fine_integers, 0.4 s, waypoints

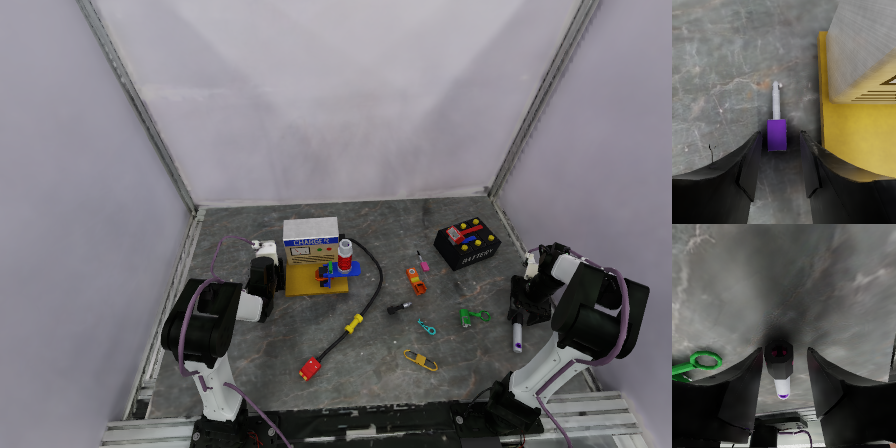R 246 -472 19, 9 -3 -100, -41 -91 -1, 46. L 430 259 20, 86 4 -50, 4 -100 -1, 42. Camera -123 67 893, 65 -2 -76, -5 -100 -2
24624,-47165,1939,30581,-6525,1415,4630,43028,25923,1965,-26951,-466,-15536,4158

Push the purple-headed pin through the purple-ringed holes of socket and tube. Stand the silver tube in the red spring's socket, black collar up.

24669,-47137,1947,30633,-6426,1517,4706,42700,26177,1139,-27069,-659,-15078,4072
